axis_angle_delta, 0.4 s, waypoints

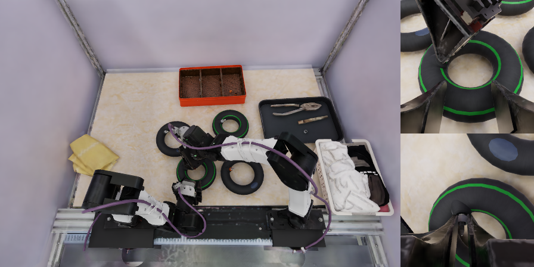R 201 101 63, 15 60 -78, 72 -61 -33, 12. L 136 80 62, 97 -20 -10, -20 -98 0, 57. Camera -160 10 979, 48 4 -88, 1 -100 -4

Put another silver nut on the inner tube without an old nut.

right position: 0.4 -0.6 -0.8; rotation: 0.16 0.63 -0.76 49.9; gripper: 0.0
left position: -0.9 -0.1 -2.8; rotation: 0.59 0.65 -0.48 8.8; gripper: 5.6
